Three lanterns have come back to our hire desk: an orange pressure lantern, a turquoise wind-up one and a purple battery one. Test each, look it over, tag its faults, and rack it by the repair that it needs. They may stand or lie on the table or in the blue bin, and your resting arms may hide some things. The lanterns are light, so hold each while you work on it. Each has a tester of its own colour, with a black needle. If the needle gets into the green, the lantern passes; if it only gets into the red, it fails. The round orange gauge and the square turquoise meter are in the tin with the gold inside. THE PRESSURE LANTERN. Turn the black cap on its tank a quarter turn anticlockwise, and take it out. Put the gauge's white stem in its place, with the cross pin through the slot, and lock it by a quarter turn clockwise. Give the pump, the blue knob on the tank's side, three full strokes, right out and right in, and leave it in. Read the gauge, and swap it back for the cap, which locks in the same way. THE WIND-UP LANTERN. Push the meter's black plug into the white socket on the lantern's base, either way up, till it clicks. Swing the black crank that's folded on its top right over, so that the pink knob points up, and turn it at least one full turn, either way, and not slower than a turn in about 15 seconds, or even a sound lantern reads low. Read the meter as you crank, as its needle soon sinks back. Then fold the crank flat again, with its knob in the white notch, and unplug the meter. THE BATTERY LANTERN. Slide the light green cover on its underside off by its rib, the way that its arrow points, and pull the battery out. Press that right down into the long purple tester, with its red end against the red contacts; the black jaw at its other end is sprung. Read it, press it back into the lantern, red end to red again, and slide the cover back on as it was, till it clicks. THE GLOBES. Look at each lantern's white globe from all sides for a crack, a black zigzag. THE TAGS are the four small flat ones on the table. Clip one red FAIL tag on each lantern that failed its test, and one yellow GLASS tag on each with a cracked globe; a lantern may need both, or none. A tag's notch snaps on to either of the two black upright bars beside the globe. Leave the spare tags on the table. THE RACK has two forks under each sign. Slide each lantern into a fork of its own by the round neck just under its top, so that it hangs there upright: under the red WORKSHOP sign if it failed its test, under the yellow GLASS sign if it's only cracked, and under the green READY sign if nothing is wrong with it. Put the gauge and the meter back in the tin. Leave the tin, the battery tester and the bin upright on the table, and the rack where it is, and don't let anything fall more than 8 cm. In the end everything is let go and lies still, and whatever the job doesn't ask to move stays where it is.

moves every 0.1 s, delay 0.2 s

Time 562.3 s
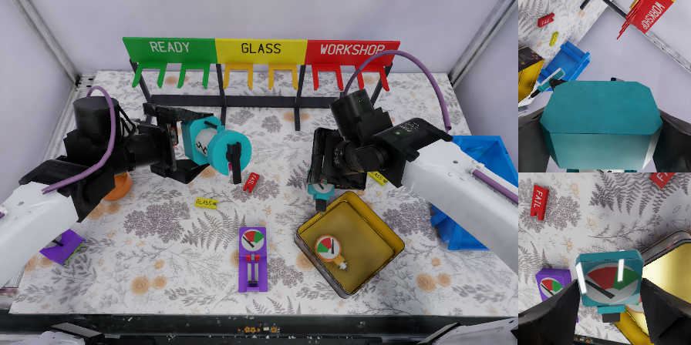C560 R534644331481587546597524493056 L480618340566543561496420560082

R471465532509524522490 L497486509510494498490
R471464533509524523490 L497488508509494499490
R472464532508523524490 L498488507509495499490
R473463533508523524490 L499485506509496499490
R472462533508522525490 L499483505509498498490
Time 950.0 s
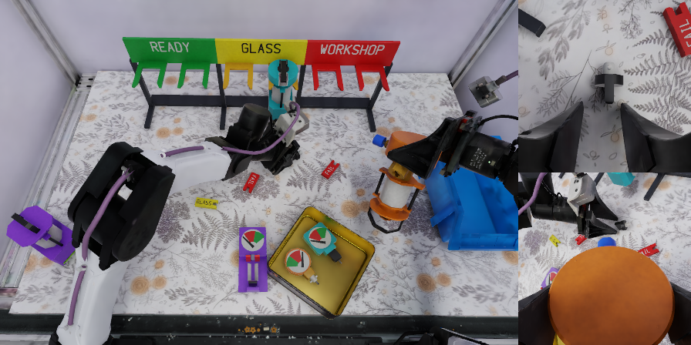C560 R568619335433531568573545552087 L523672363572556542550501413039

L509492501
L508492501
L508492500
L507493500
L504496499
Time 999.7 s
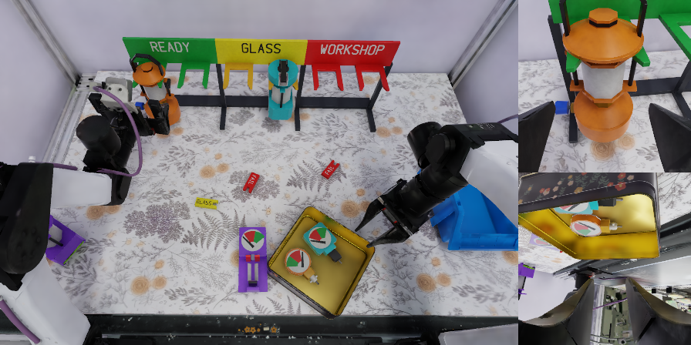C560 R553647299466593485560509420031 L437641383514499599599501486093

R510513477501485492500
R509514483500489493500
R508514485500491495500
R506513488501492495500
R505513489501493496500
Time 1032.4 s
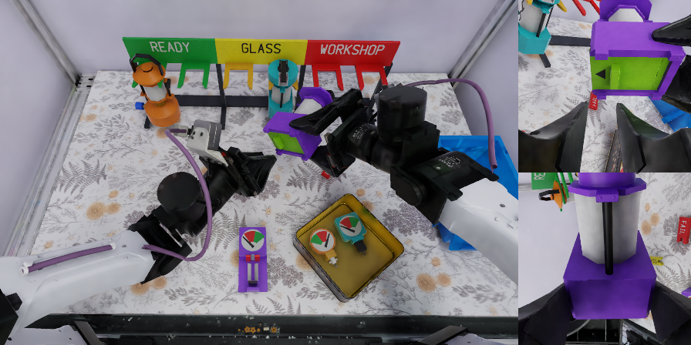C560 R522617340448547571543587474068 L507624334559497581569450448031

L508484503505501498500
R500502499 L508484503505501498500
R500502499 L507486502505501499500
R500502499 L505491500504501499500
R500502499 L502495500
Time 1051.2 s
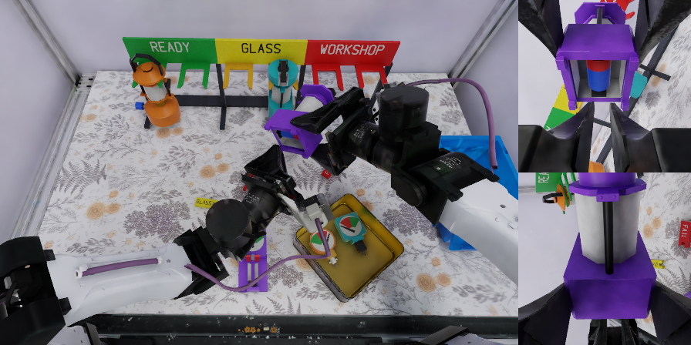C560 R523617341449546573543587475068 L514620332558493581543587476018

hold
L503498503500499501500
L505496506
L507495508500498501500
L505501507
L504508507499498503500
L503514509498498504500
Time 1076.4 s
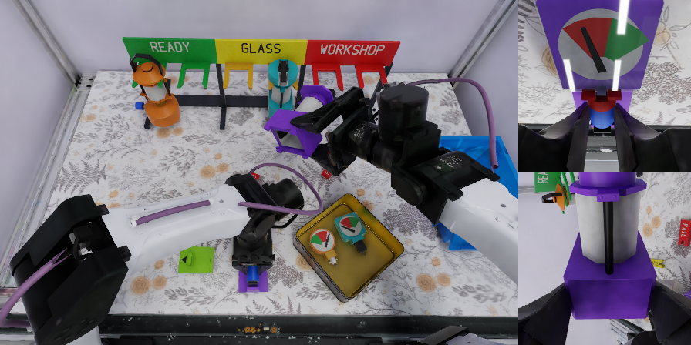C560 R522617340449546572543587475068 L499671291500600499600500500025

L500452503505508496490
L499458506509514493490
L497466508512518492490
L497476510514521493490
L498483512516523493490
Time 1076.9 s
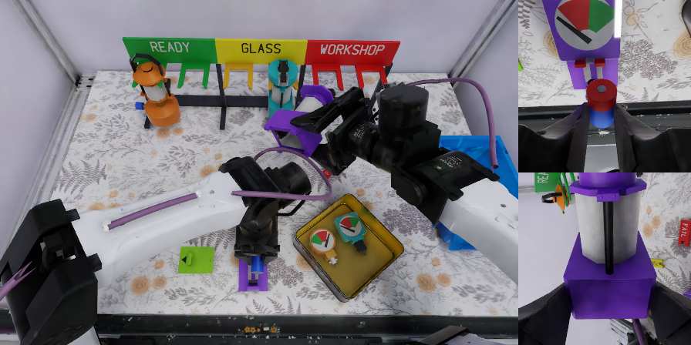C560 R522617340449546572543587475068 L502658293505600504600495493025

L500487513518523493490
L500489514519524493490
L501489515520523493490
L503488518521523493490
L504488518522522493490
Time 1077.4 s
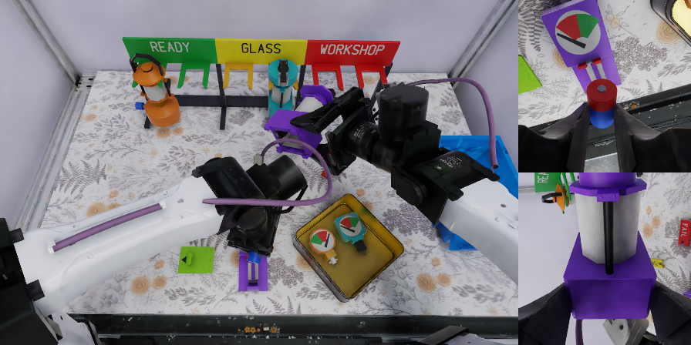C560 R522617340449546572543587475068 L502651296516597518594490468025

L505487519523522493490
L506487519524522494490
L507485520525521494490
L508485521526520494490
L508484521527519494490
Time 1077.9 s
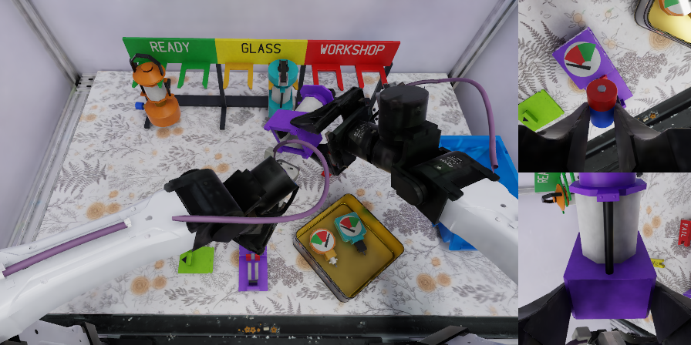C560 R522617340449546572543587475068 L502647301529590532582494444025

L508483522528519495490
L509481522529518495490
L510480523530517495490
L510479523530516495490
L510477523531515495490
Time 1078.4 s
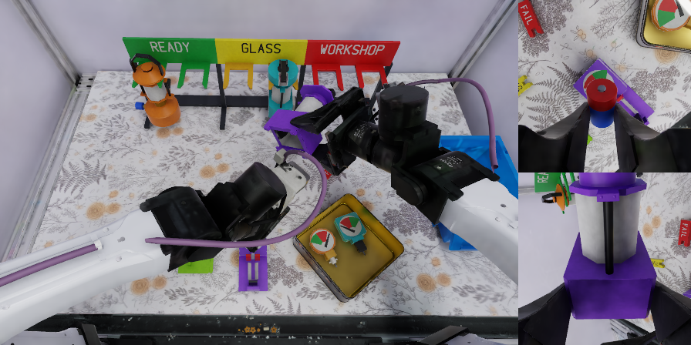C560 R522617340449546572543587475068 L504643306541579546567508427025

L510475523531514495490
L510474523532513496490
L510473523533512496490
L509472523534510496490
L509471522534509496490
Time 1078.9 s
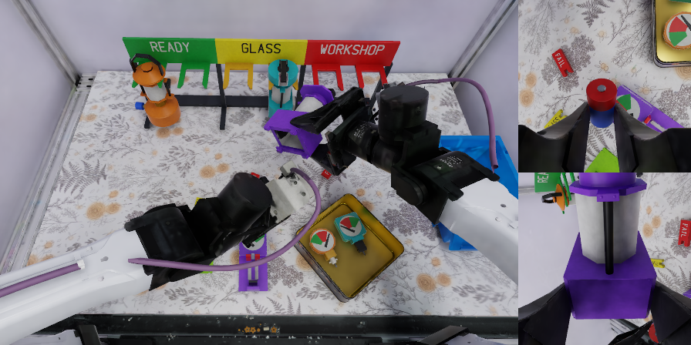C560 R522617340449546572543587475068 L505638312551563558553530421025

L509468522534507496490
L509465522535506496490
L507464521535505496490
L506464521536504496490
L505465520536502496490
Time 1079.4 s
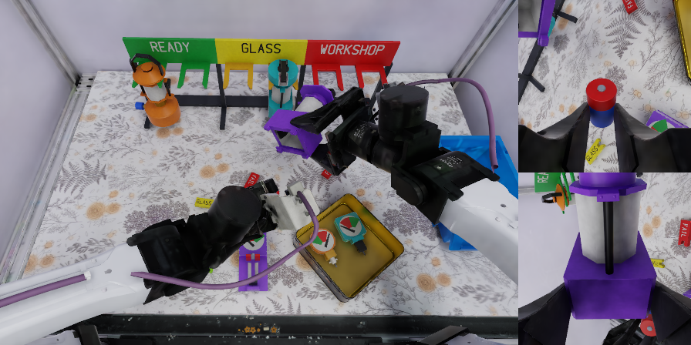C560 R522617340449546572543587475068 L508634318558543569543555429025

L505466520535501497490
L505469520535498498490
L504471519534497499490
L504474519528497498490
L504475516522497497490
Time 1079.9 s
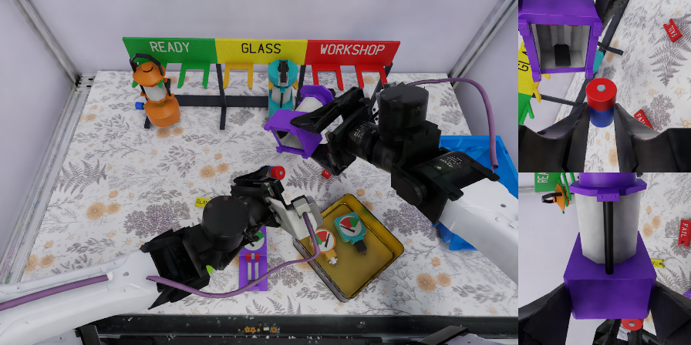C560 R522617340449546572543587475068 L510626325561518577539578451025

L503477514516497495490
L501479514513497495490
L501479514511497494490
L501477514510498493490
L502476513510498493490
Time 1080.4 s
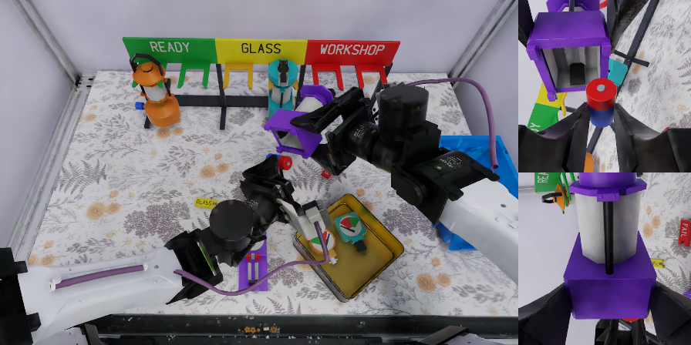C560 R522617340449546572543587475068 L514625329560506580536587466025

L500477514510498493490
L500480513509498494490
L498482510507498494490
L497483508506498494490
L496482506506498493490
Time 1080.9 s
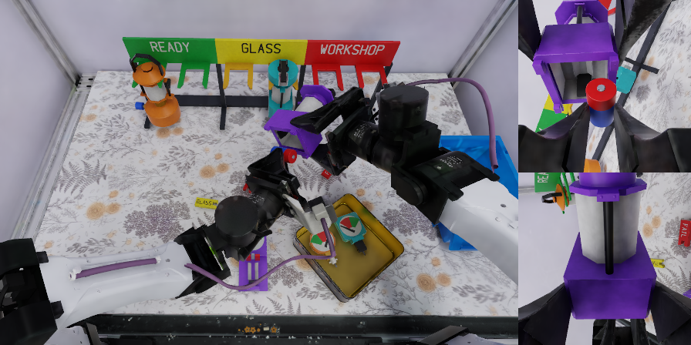C560 R522617340449546572543587475068 L516623332560502580537588471025

L496483506505499493490
L496484506505499494490
L496485506505499494490
L496485505505499494490
L498488503504499495490
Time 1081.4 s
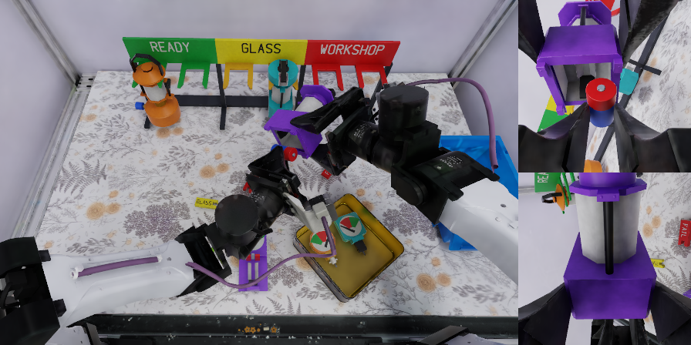C560 R522617340449546572543587475068 L515622333559500581538588472025

L500492501503500496490
L500496500
hold
hold
L500502500
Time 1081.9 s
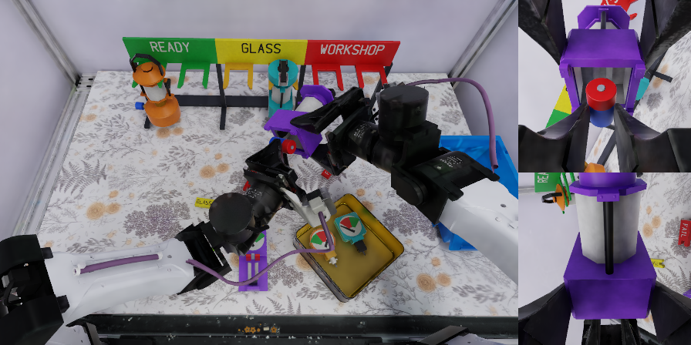C560 R522617340449546572543587475068 L515618334558494581543587476025

L500503500
L500503500
L502504502498500502490
L504505504498499502490
L504505504498499502490
L503504503
L501504502
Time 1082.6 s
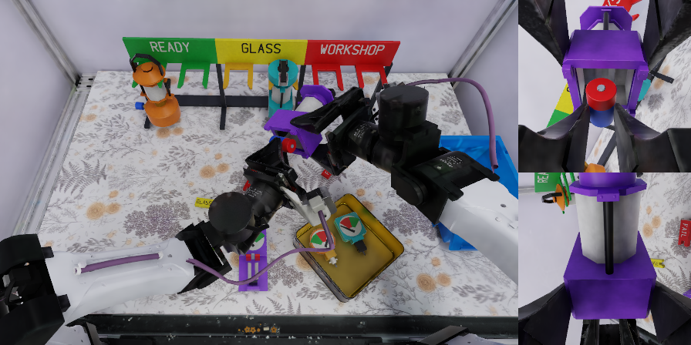C560 R522617340449546572543587475068 L515618334558493581543587477025

L500502501
L500502501
L500501501
hold
hold
hold
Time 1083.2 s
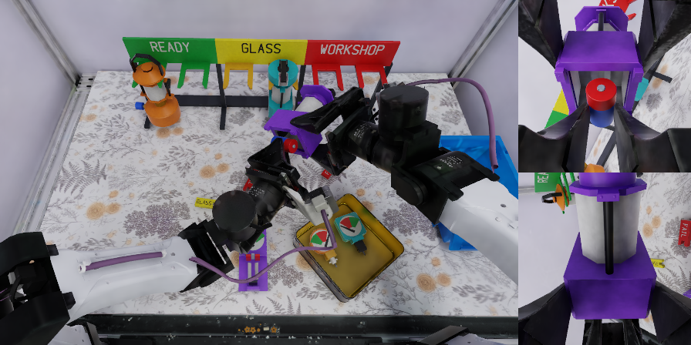C560 R522617340449546572543587475068 L516619334558495581542588476025

hold
hold
hold
hold
R497500498500498500490
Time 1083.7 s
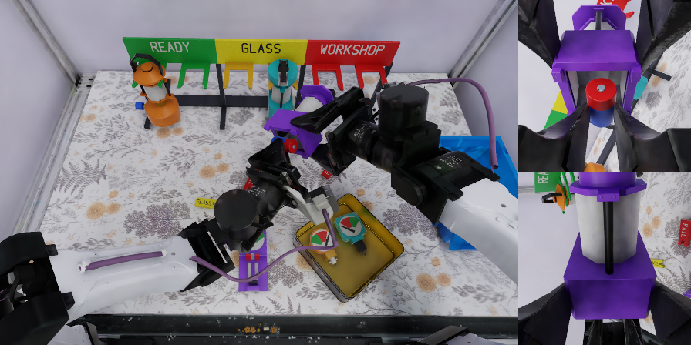C560 R522617340449546572543587475068 L516619335558496582541588475025

R494500496
R494500496
R493500496500498500490
R494500496
R495500497
R498500499 L502499502
R500500500 L504498505
R501500501500500500490 L506498507
R503500502 L506501509
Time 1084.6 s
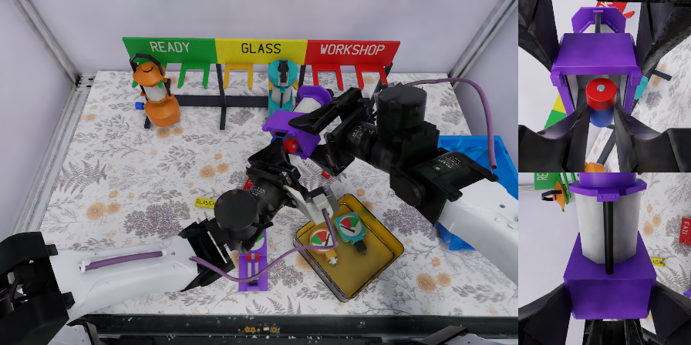C560 R522617340448546572543587475068 L516619335557496582541588476025

R502500502 L505505509
L504506505
L503505504
L501506503
R498500499 L501505503
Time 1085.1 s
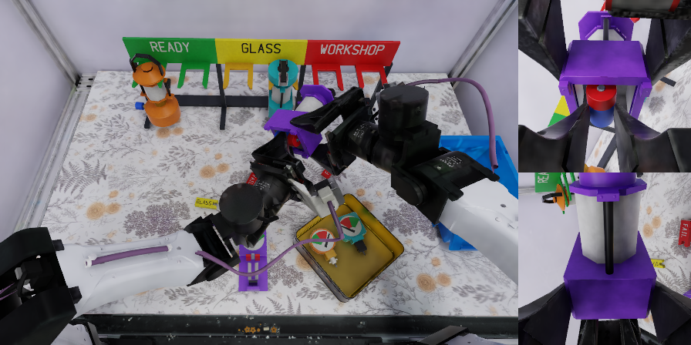C560 R522617340449546572543587475068 L517617337556494582543587477025

L501506503
L501506503
L501505502
R498500499 L500505502
R498500499 L500505501
R498500499 L499505501
R498500499 L499504501
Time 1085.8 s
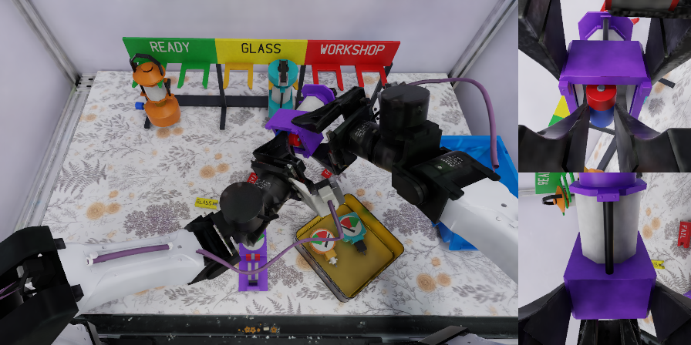C560 R523617341449546573543587474068 L518617337558494582542587476025

R498499498 L499503500
R498498498 L499503500
R498498498 L499502500
R498498498 L499503500
R498498498 L499503500
R499498498 L499503500
R499498499 L499502500
R499498499 L499502500
R499498499 L499502500
L499502500
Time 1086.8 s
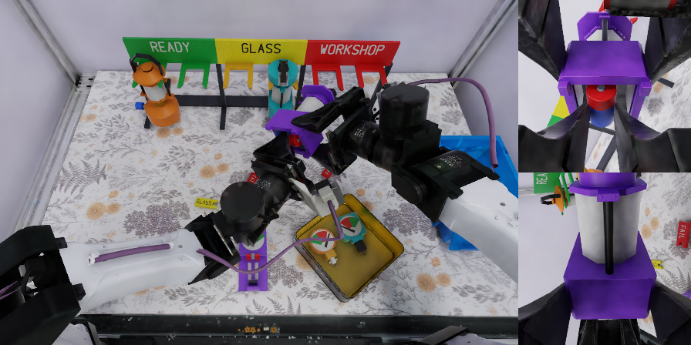C560 R523617341449547572543587474068 L518618337558495582542587476025

L500502500
L500502500
L500502501
R495502494498498501490 L502501505
R490504487497495501490 L504501509
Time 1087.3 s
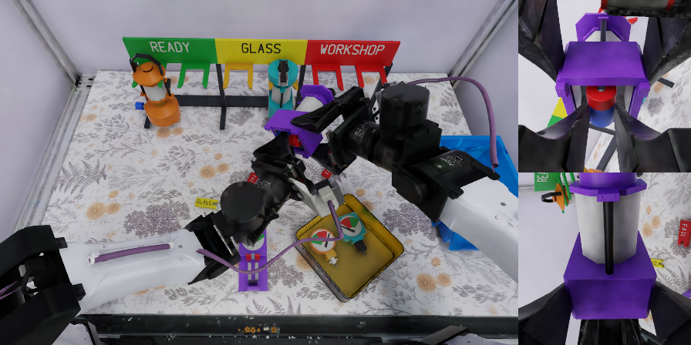C560 R523617341448546572543587475068 L518618337558495582542587476025

R486505481495492502490 L505499512500499500490
R484507477494490502490 L505495513
R483508475493489502490 L506491511502499498490
R479509468491486503490 L506490512502500497490
R478509468491485503490 L505489510502500497490
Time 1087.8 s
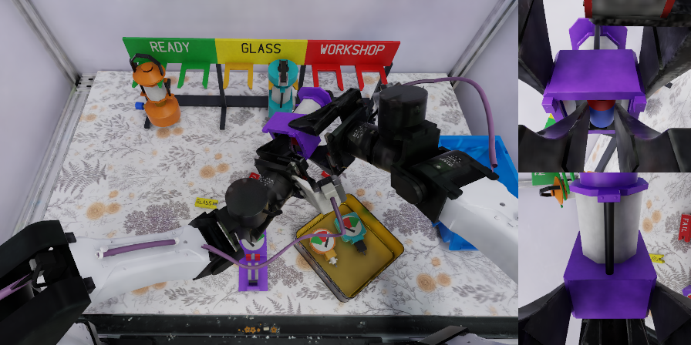C560 R522617340446547570543587475068 L520619339558496581541588475025

R477510467491485503490 L504489509502500497490
R476510467491485503490 L503489508502500497490
R476509466491485504490 L502489508503500497490
R476509466491485504490 L502489508503500498490
R476509466491485504490 L502489508503500498490
R481507475493489503490 L503491505
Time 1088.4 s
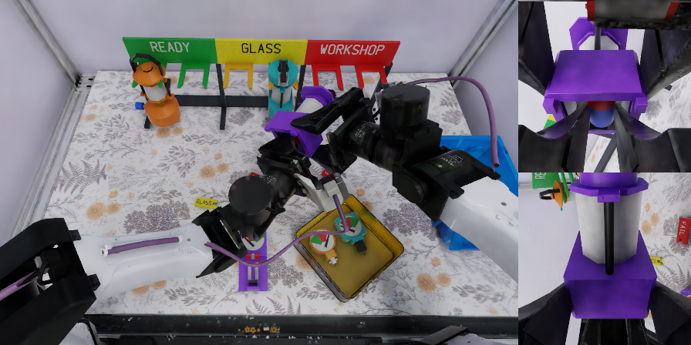C560 R523617340447547570543586475068 L520619340558496581542587475025

R485505481495492502490 L503491504
R487504485496494502490 L503491503
R488504486496494502490 L503491503
R490503489497496501490 L503492503
R492502492498497501490 L503492503502501499490
R494502494499498501490 L503493502
R495501496499499501490 L503493502
R497500499500501501490 L503493502
R499499501501502500490 L503493501
R499499502 L503493501
L502494501
L502494501
L502494500
L501495500
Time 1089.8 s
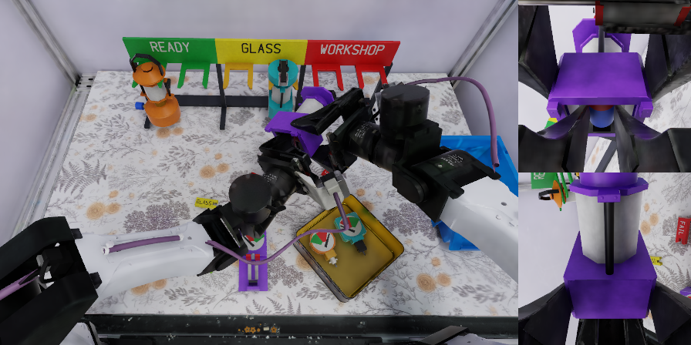C560 R523617340448547571543586474068 L521619340558495581542587475025

R498501499 L501495499
R498501499 L501496499
R498501499 L500497499
R499502499 L501497499
R499502499 L501498499
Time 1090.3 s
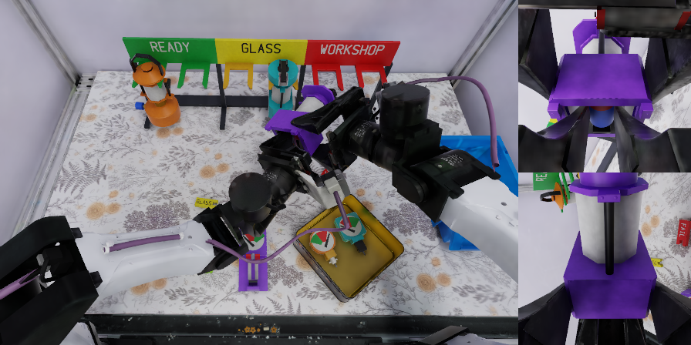C560 R523617341448547572543587475068 L521618341558495581543587475025

R499502499 L501498499
R499502498 L501498498
R499502498 L501498498
R500503498 L501498498
R500503498 L501498498
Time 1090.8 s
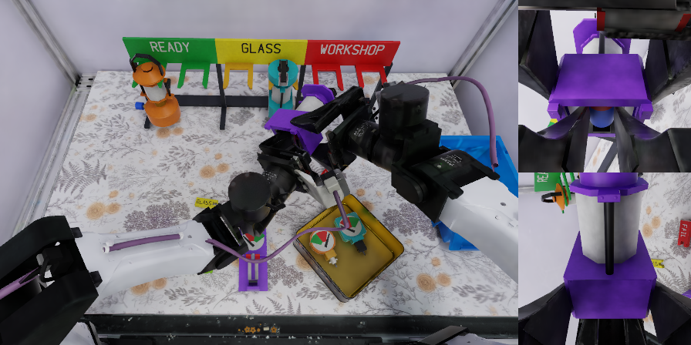C560 R523617341448546572543587475068 L521618341558494581543587476025

R500503498 L501498498
R500502498 L501499498
R500502498 L501499499
R500503498
R500503498
R500503499
R500502499
R500502499
R500502499
R500502499
R500502499
R500502499 L500499500500500500514
R500502499 L500499499500500500507
R500502499 L500499499500500500506
R502502501
R502502501
R502501501
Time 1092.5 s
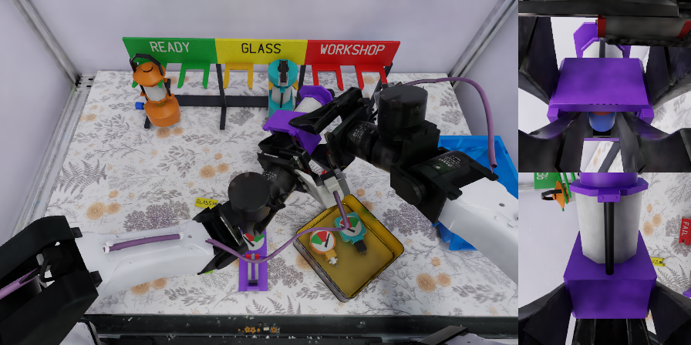C560 R522617340448546571543587475068 L521618341558494581542587476031

R502501501 L491501488
R502501501 L482502476
R502501501 L482502475
R504499504 L475506470493500500500
R508497508502505499490 L472508470487500499500
R508496509503505499490 L471514474486499500500
R508496509503505499490 L471522477480499501500
R507497508502504499490 L474531481475499503500
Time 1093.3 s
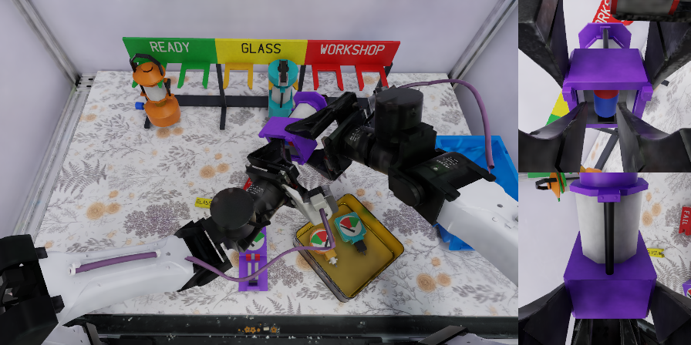C560 R520618338444548568543586474068 L515617333560496580542586472031

R504496506502503500490 L473545481468498505500
R503496504 L470551481465497506500
R502496503 L470553480464496506500
R500496502 L469552481464495506500
R500496502 L469546482464493505500
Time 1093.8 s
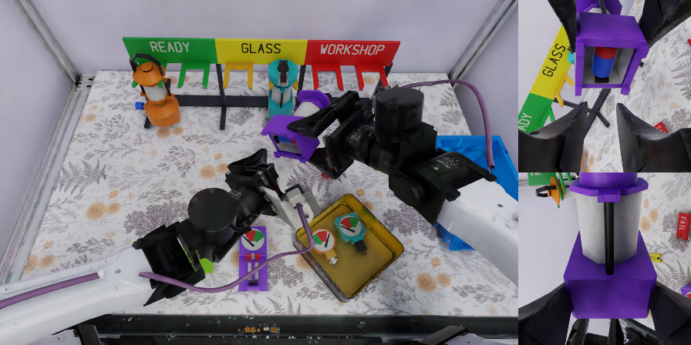C560 R521618339447548570544586474068 L508619326560513579545576453031

R499496501 L470539482465492504500
R499497501 L471533481467490502500
R499498500 L470533479467489502500
R499498500 L469533478468487503500
L468532478468486503500
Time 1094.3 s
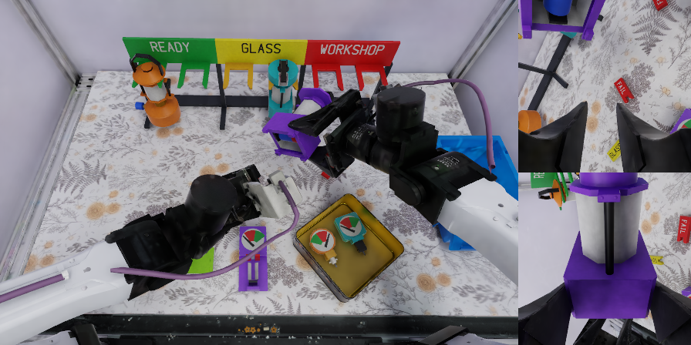C560 R522618340448547571543587474068 L500631322555542572546557432031

L468530478469484503500
L468530478469483503500
L469531477469482504500
L469533477469481505500
L469534476470480505505
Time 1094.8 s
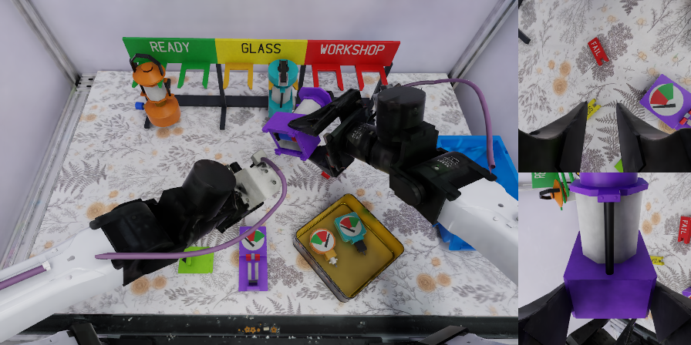C560 R522618340447547571543587475068 L492637318545563563557534426031

L468534476470480506505
L468531475471479506505
L469528476472478506500
L469527475473478506500
L469526475473477506500
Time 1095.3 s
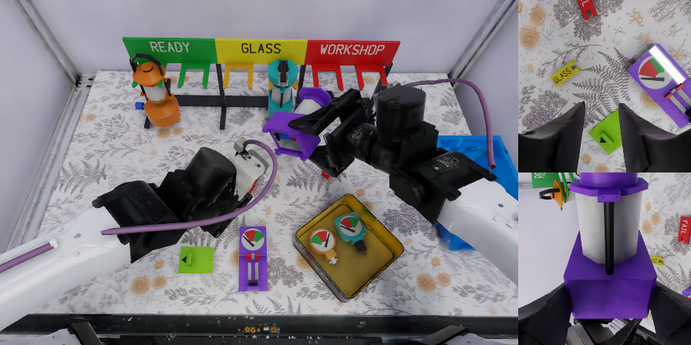C560 R522618340447547571543587475068 L485645314532580551572514432036

L469525475473477507500
L470523474474476507500
L471522473475476507500
L470521472475475507500
L471520473475475508500
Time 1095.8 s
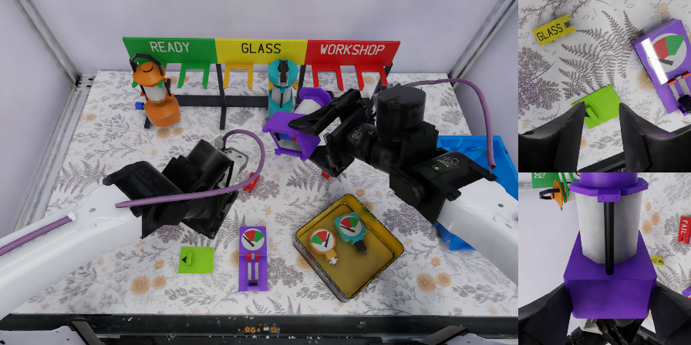C560 R522618340448547571543587475068 L478651310520591535586501450036

L471519474475474508500
L472519473476475509500
L472518472476475509500
L476512474481481508500
L480512476484485507500
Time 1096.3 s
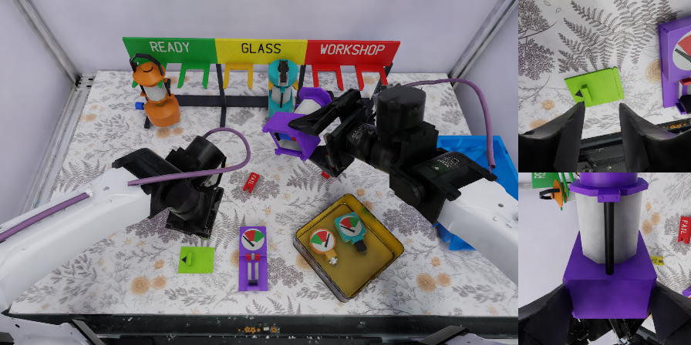C560 R522618340448547571543587475068 L472658307510598518597495476036

L483511478487489507500
L484513479488491507500
L483516479488492507500
L482517479488493507500
L481517478488493507500
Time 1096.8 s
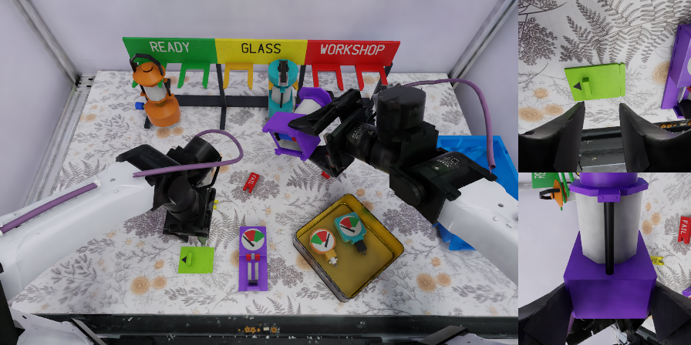C560 R522618340448547571543587475068 L470661305506599511599495490036

L481519477488493508500
L481518477488494508500
L483515477489495508500
L483512478490496507500
L483511478490497507500
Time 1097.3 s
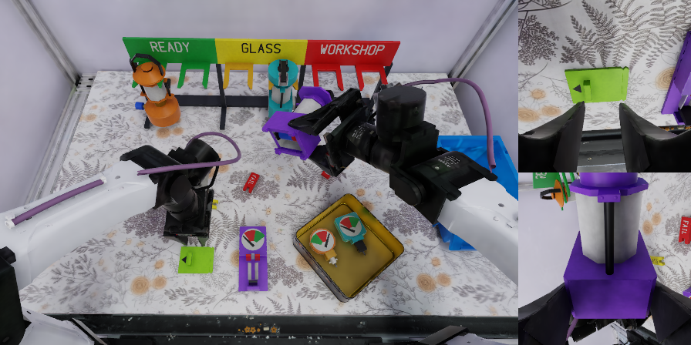C560 R522617340447547571543587475068 L469663305505600508600495495036

L483510478490497507500
L483510478490497507500
L484509480491497507500
L487505483493498506500
L491502489495499504500
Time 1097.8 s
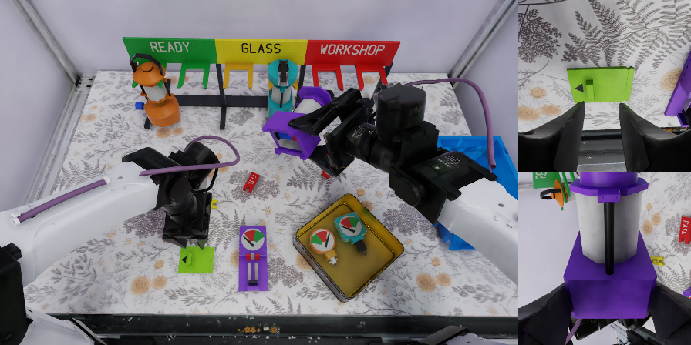C560 R522617340447547571543587475068 L468665303503600505600497497036

L495500494498500502500
L497499498
hold
hold
L501499502
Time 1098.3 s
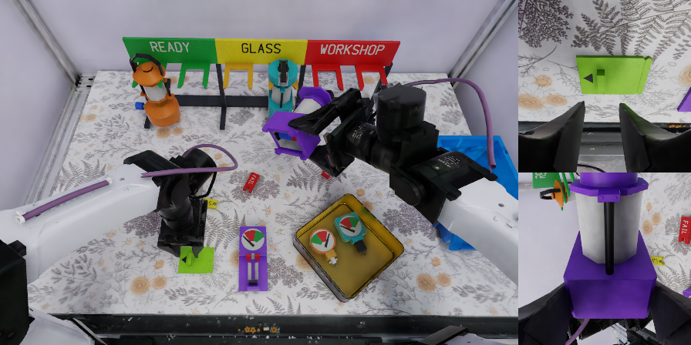C560 R522617340447547571543587475068 L465666299500600499600500498036

L501499502
L501499502
hold
L499506501
L498511500
L498515500
L500512503
L503511506
L503511507
L502513505
L502514504
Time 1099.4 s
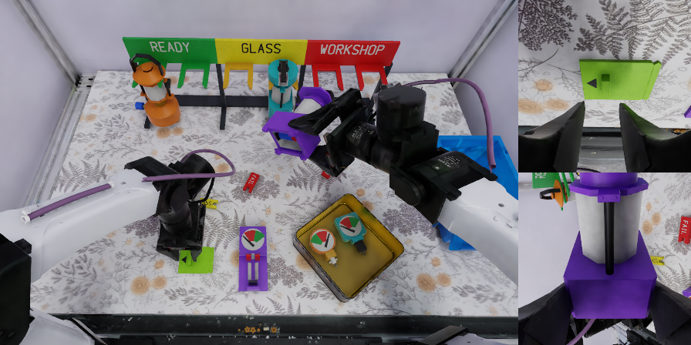C560 R522617340447547571543587475068 L464670298499600499600501499036

L502513504
L502512504
L502509504
L502506504
L502505504
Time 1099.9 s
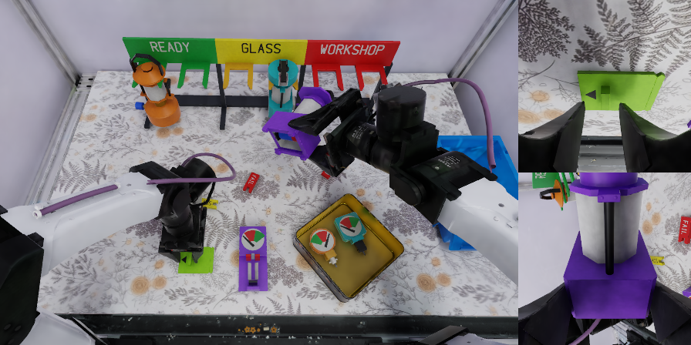C560 R522617340447547571543587475068 L464673298499600498600501499036

L502504504
L501504503
L501504503
L501503502
L501502502
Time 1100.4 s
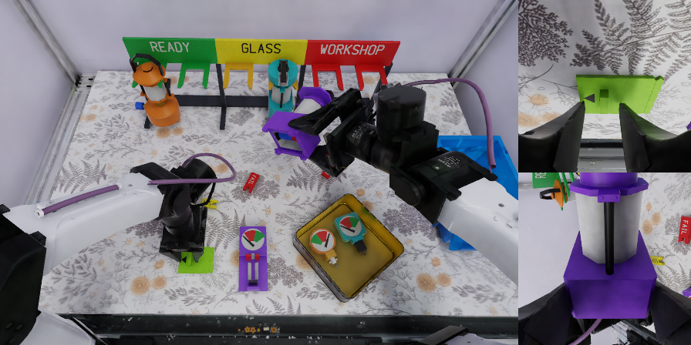C560 R522617340447547571543587475068 L464674299500600499600500499036

hold
hold
hold
hold
L500500500500499500464
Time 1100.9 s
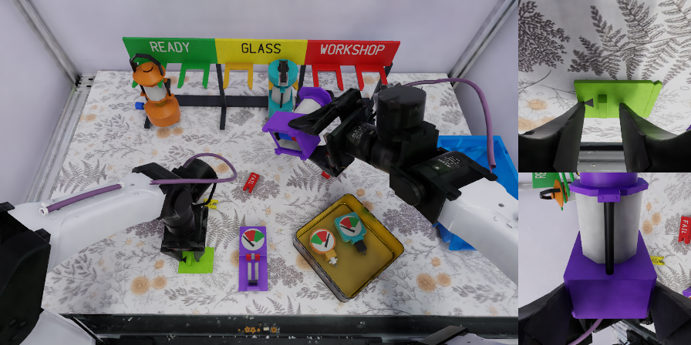C560 R522617340447547571543587475068 L465675299500600499600500498036

L500500500500499500464
L500500500500499500476
L499500500500499500494
L499500500500499500494
L500500500500499500494
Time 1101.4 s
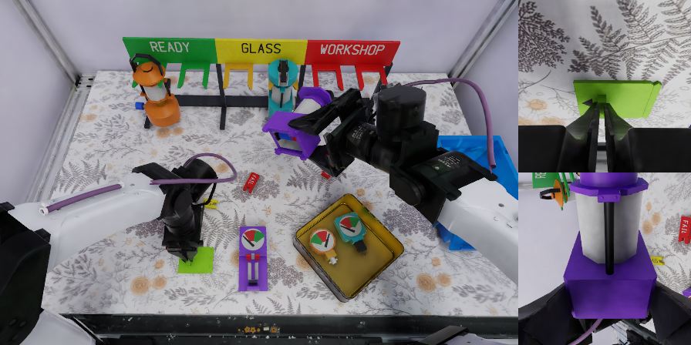C560 R522617340447547571543587475068 L464675299500600500600500498007

L500484500
L501469500
L505460510507499495494
L512452523515498489494
L517455532522498485494
L520460537525498482494
L524466541526499481494
L524470542527499481494
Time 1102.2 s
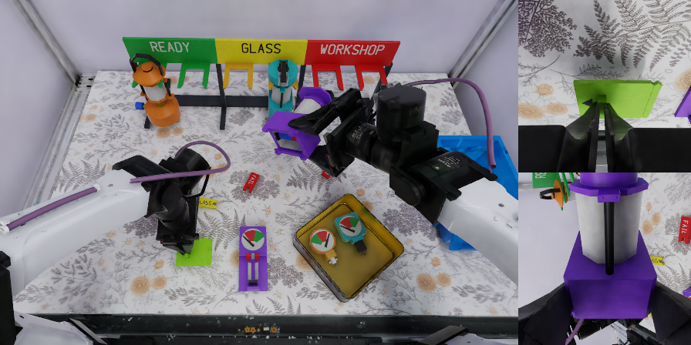C560 R522617340447547571543587475068 L465665302505600508600495500007

L524472540527500481494
L524472539527501480494
L526469541528502480494
L527467543530502479494
L528464544531503479494
